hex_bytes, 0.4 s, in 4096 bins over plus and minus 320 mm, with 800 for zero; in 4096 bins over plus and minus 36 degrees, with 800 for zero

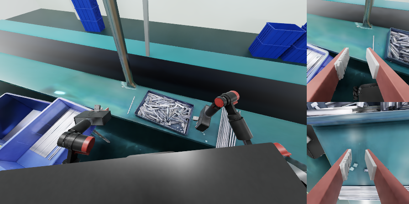R 309 690 291, -1 100 2, 45 -2 89, 24. L -303 552 335, 1 61 79, 100 -1 -1, 30. Base. Head -6 54. Camera 743, 0 81 58, 100 0 0

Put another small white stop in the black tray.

5DF68C89D8447B47AFA768008008008008008009338008007F0800800
